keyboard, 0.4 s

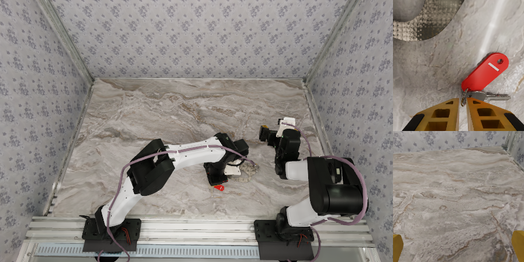R 334 782 496, 14 38 91, 99 -1 -14, 93. L 60 848 295, -9 99 -12, 23 -9 -97, 4. Camera 871, 0 85 53, 100 0 0

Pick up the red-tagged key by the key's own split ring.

L> a13 r1 s9 i10 q2 j10 x4
